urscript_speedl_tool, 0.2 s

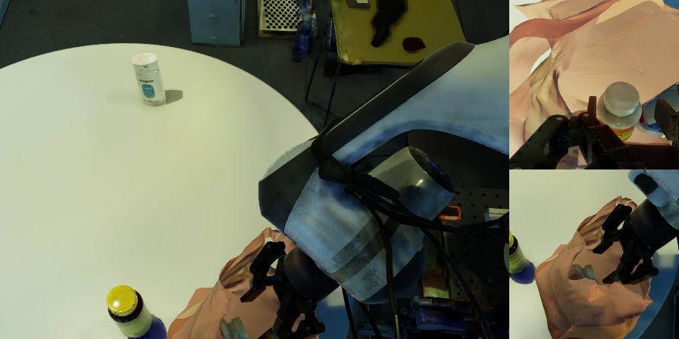R 3 754 236, -55 80 -23, 38 -1 -93, 59. Camera 815, 0 84 54, 100 0 0

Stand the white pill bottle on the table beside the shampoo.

speedl(in_tool([0.003, 0.001, 0.075, 0.00, -0.01, -0.05]), a=5)
rq_move(80)
